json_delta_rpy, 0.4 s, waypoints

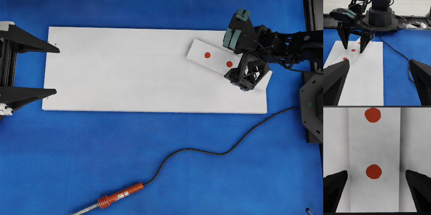R 108 -193 39, 16 39 -91, 92 -39 0, 66. L 0 180 282, 1 -100 -6, -100 -2 3, 66. Camera -164 6 786, 20 -3 -98, 2 -100 3

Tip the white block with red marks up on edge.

{"right": {"position": {"x": -1.8, "y": -1.5, "z": -3.0}, "rotation": {"roll": -0.6, "pitch": 0.4, "yaw": 0.4}, "grip": 0.37}, "left": {"position": {"x": 0.0, "y": -0.1, "z": -0.1}}}
